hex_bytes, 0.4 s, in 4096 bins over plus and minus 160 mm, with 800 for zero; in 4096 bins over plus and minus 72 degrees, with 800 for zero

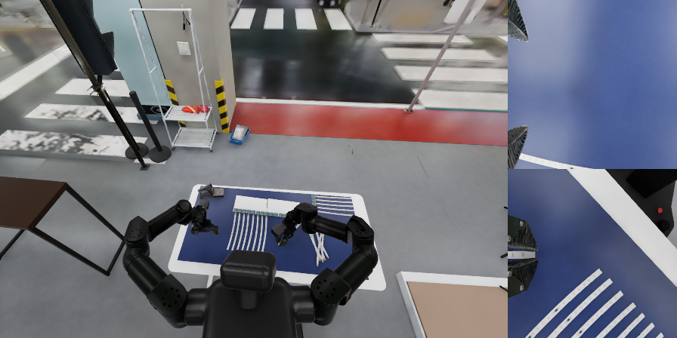R 124 1253 499, -26 94 -20, -61 0 79, 9. L -294 1247 541, 0 100 0, 100 0 -3, 95. Camera 1308, -1 76 65, 100 2 0

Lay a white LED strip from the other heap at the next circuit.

B0E82F9DD91A8094E9F2E800800800800800800000
